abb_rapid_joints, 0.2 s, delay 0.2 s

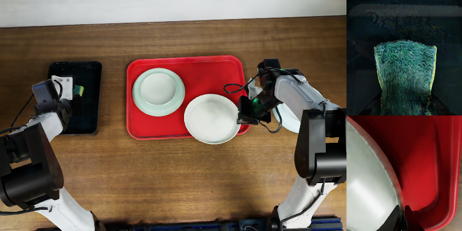R joints 0 114 74 -55 -20 11, 334 -189 34, -9 34 -94, -18 -93 -32, 4. L joints 18 111 55 4 10 15, 435 358 22, 62 1 -78, 1 -100 0, 36. Camera 24 33 901, 36 -1 -93, -4 -100 -1
T_ROB_R: MoveAbsJ [0.1,113.7,73.6,-55.2,-19.9,11.4], vmax, fine, tool0;
T_ROB_R: g_MoveTo 3.9;
T_ROB_L: MoveAbsJ [17.8,110.8,55.1,3.5,10.5,15.0], vmax, fine, tool0;
T_ROB_L: g_MoveTo 36.1;

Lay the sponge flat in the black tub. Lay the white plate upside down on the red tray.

T_ROB_R: MoveAbsJ [0.4,113.3,74.7,-56.1,-19.8,11.9], vmax, fine, tool0;
T_ROB_R: g_MoveTo 0.0;
T_ROB_L: MoveAbsJ [17.8,110.8,55.1,3.7,10.8,14.9], vmax, fine, tool0;
T_ROB_L: g_MoveTo 71.9;
